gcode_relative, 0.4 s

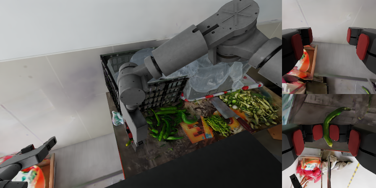R 445 -98 29, 0 0 -100, -99 -10 0, 3. L 704 437 -129, 74 4 -68, 4 -100 -2, 106. Base. Head -20 46. Camera 133 -20 710, 66 -25 -71, -34 -94 0

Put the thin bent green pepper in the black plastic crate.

T1 G91 G1 X-1.6 Y-0.2 Z2.8 A0.0 B0.2 C-0.1 S1.2
